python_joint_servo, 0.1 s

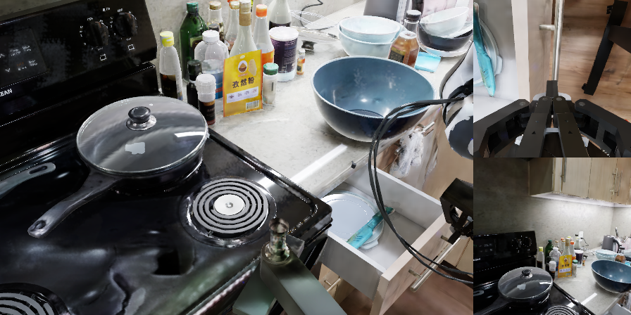R joints -11 20 -2 -154 128 173 -58, 276 -123 -5, 17 3 -98, -98 -14 -18, 0. Camera 82 571 667, 61 -48 -63, -62 -79 0
arm.servo_j([-0.200, 0.358, -0.043, -2.684, 2.236, 3.025, -1.020])
arm.gripper.move(0.000)

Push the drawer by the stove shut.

arm.servo_j([-0.144, 0.394, -0.137, -2.703, 2.367, 2.950, -1.177])
